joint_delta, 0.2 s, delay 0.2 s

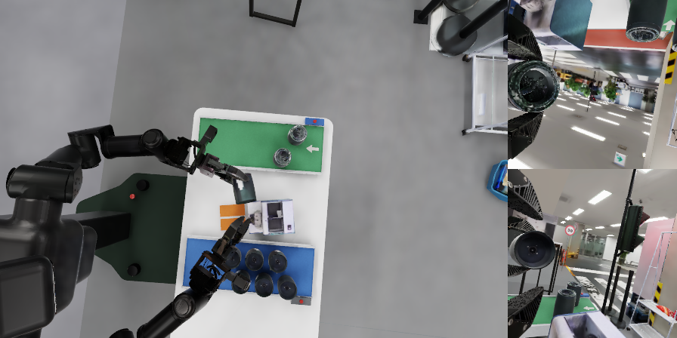R joints -37 -16 49 -90 -114 17 -7, 527 190 283, 47 88 -3, 18 -13 -98, 94. L joints 15 20 20 -116 134 22 20, 512 286 269, 95 -32 -4, 11 20 97, 69. Camera 542 259 1283, -2 8 -100, 99 11 -1

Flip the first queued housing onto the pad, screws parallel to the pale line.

R483504518511492490512500 L510501487482502484496459
